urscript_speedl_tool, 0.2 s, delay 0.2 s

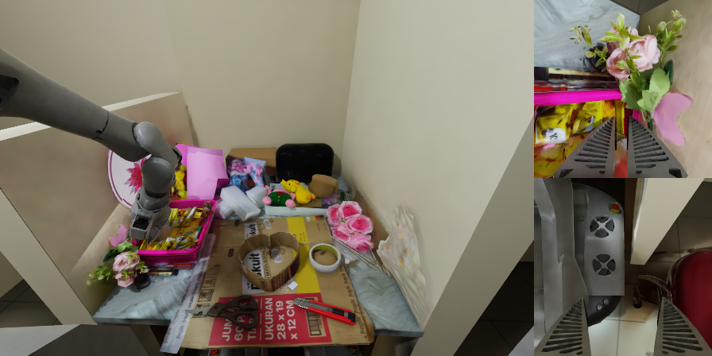R 291 733 53, -1 94 34, 100 0 2, 119. L -422 480 528, -49 85 18, -87 -48 -12, 19. Base. Camera 567, -2 46 89, 100 5 0

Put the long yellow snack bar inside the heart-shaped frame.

speedl(in_tool([0.000, 0.000, 0.000, 0.00, 0.00, 0.00]), a=5) # right
rq_move(2) # right
speedl(in_tool([0.004, -0.012, 0.033, 0.01, 0.01, -0.01]), a=5) # left
rq_move(214) # left
set_base([0.000, 0.000, 0.00])
